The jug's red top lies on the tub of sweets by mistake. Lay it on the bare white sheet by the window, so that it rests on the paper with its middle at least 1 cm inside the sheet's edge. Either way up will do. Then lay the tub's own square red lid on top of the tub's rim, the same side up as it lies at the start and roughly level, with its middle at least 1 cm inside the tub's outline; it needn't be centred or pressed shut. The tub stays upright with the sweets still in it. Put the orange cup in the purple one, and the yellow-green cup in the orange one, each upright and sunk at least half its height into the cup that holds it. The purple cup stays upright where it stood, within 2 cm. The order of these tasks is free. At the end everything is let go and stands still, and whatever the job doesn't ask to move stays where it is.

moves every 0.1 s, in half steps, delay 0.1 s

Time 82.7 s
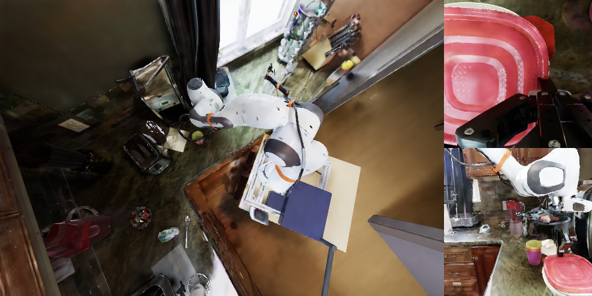C577 R475723351500600500420500440003e560606284

hold
hold
hold
R500500500500500500517
R500500500500500500517
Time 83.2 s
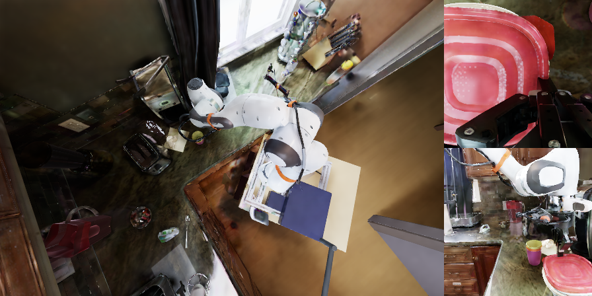C577 R475723351500600500420500440003e561606284

R500500500500500500515
R500500500500500500506
R499464501500500500510
R498428504500500500510
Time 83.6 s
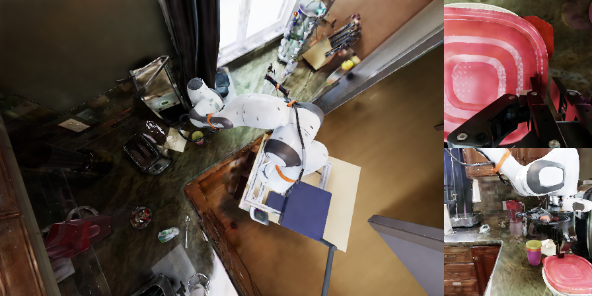C577 R475722351500600500420500440021e561606283

R498396504500500500525
R500376503499500499517
R501370501497500497540
R504374502496500496540
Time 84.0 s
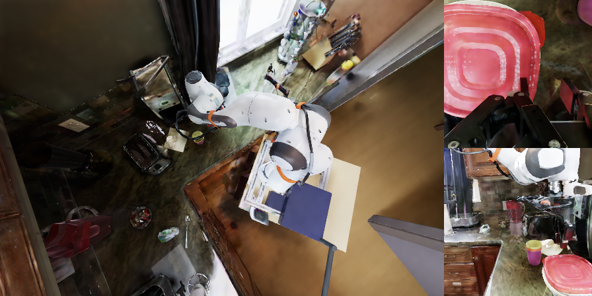C577 R474709352499600502420500440045e565604281

R504414502496500496539
R503454503496500496530
R503486503496500496521
R503502503496500496511
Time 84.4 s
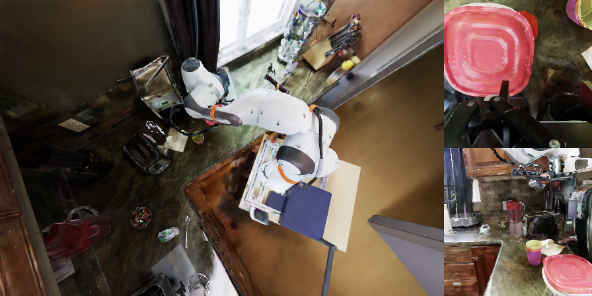C577 R474695351498600502420500440082e568603278

R501504504496500496500
R501504504496500496500
R498504504
R497502506
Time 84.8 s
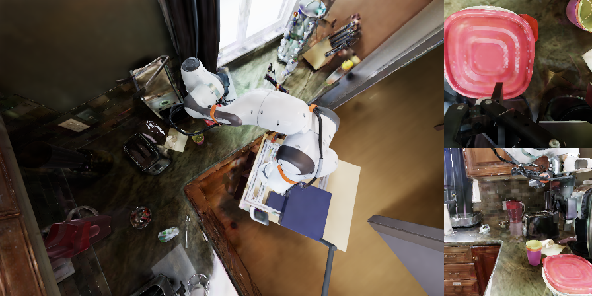C577 R475696351499600501420500440089e568603278

R496500507
R497500506
R498498504
hold
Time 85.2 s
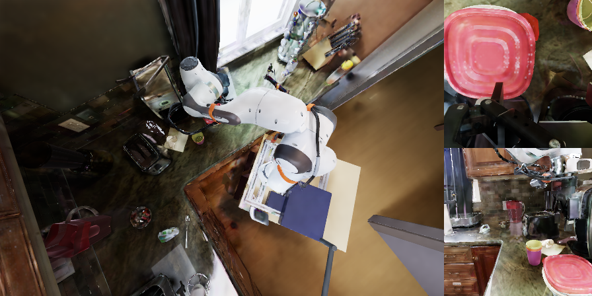C577 R474696352500600500420500440089e567603279

hold
hold
hold
hold
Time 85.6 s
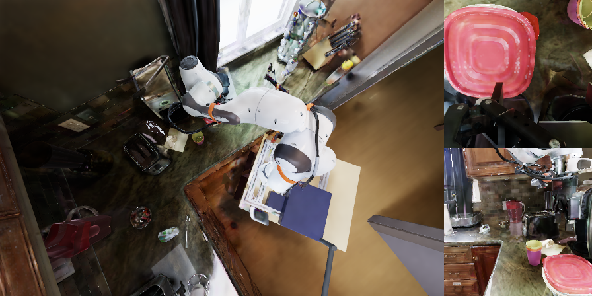C577 R474696352500600500420500441089e567603279

hold
hold
hold
hold
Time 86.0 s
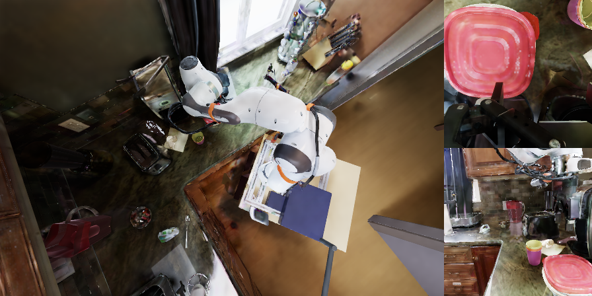C577 R474696352500600500420500440089e567603279

hold
hold
hold
hold
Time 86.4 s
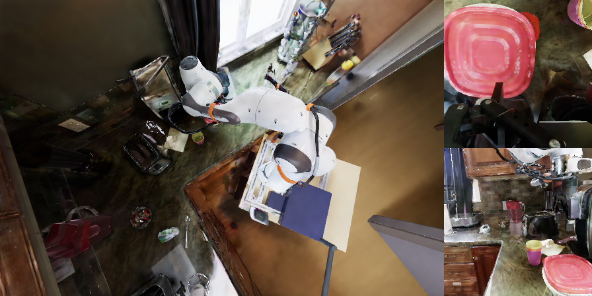C577 R474696352500600500420500440089e567603279

hold
hold
hold
hold
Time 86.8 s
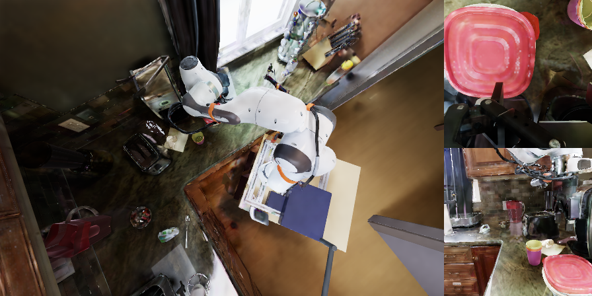C577 R474696352500600500420500440089e567603279

done
